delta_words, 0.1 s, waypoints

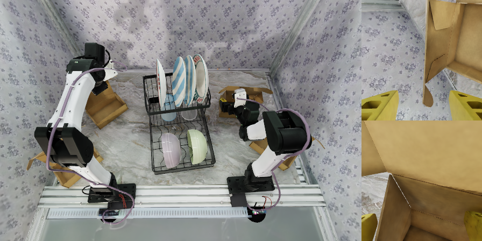R 251 735 563, -23 19 95, 96 -9 25, 80. L -382 588 528, -49 75 44, 55 66 -52, 45. Camera 852, -1 86 50, 100 1 0

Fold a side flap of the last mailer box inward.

R right 1 up 3 tipnear 1 ccw 1 tipleft 1 open 1 L right 0 tipnear 1
